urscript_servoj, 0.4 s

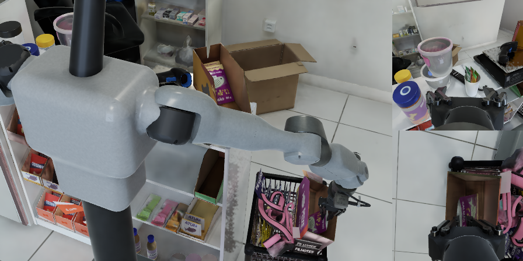R joints -8 40 -84 29 -96 23 35, 465 -560 -261, 18 12 -98, -22 97 8, 16. L joints 134 -48 -113 -123 -52 34 49, 302 441 241, 76 -33 -57, -41 -91 -2, 89. Camera -754 -606 1094, 70 31 -64, 41 -91 0
servoj([-0.1471, 0.6957, -1.4584, 0.5060, -1.6673, 0.3986, 0.6056]) # right
rq_move(209) # right
servoj([2.3394, -0.8360, -1.9735, -2.1550, -0.9101, 0.5849, 0.8598]) # left
rq_move(0) # left

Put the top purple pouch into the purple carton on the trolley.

servoj([-0.1576, 0.7097, -1.4541, 0.4874, -1.6612, 0.3942, 0.6093]) # right
rq_move(254) # right
